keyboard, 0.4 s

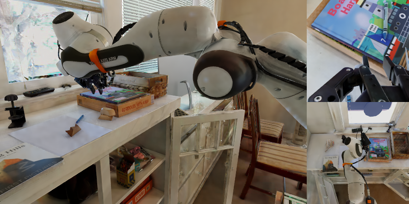R -243 202 840, 7 79 60, 99 0 -13, 30. Camera 303, 0 29 96, 100 0 0

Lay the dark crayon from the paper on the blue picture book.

> a24 f15 s50 k5 q4 j1 z2
